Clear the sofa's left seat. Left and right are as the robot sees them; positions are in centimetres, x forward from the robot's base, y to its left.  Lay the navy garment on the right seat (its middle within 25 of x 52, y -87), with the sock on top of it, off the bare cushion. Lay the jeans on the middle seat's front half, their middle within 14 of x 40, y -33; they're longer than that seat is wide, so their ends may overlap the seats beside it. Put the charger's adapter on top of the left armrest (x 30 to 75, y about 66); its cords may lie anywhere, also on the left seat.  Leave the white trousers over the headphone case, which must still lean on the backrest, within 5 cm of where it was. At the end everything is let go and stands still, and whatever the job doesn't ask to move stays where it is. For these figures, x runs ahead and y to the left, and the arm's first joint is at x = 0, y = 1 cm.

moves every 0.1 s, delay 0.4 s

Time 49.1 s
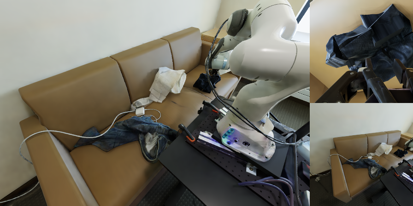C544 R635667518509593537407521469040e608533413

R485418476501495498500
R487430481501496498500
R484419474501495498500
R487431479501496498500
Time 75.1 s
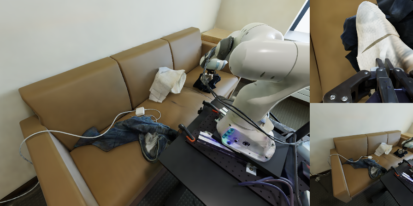C544 R631677539509589544546535419008e603567411

R498502501
R498504500
R498503499
R498502500
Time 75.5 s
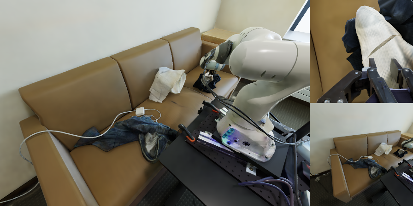C544 R631676541509589544546535419034e603570410

hold
R499499501
hold
hold
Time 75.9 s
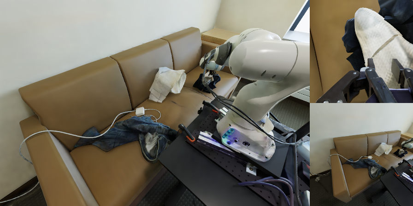C544 R631678540509589544546535419034e603571409

R499490494
R498480489
R497463480499503501500
R494447470496506503500
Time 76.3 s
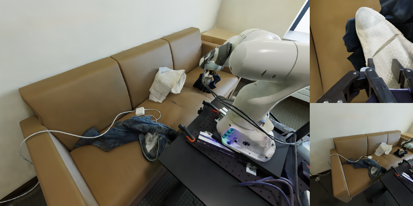C544 R631677541509589545547536419034e603570410

R493435462493512506500
R492429455491517509500
R494429450491521510500
R496433446490522510500
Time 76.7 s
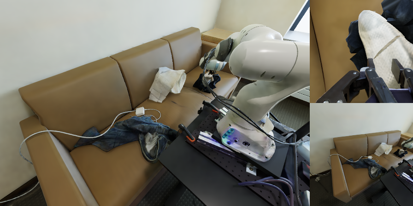C544 R630670540510588547544538419034e603557413

R497439444490523510500
R497441444490524510500
R497441446490524510500
R497441447491524510500
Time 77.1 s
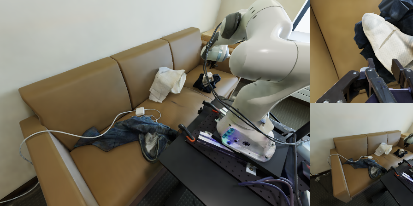C544 R628652536508590542528538412034e601534415

R497441449491523510500
R497442450492523509500
R498451454493520508500
R498459459494517507500
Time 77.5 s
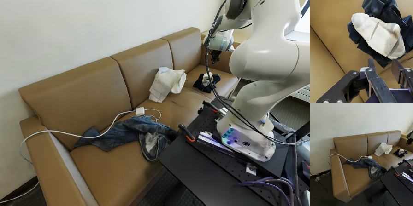C544 R627634526507594532500532405034e597512410

R498475466496512504500
R500487472497508502500
R501495477498505501500
R501499480498504501500
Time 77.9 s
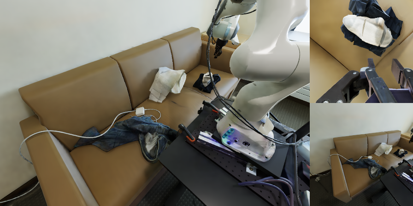C544 R626621520504596527483527405034e595501406

R502498482498503501500
R502496483499503501500
R502496485
R500496487
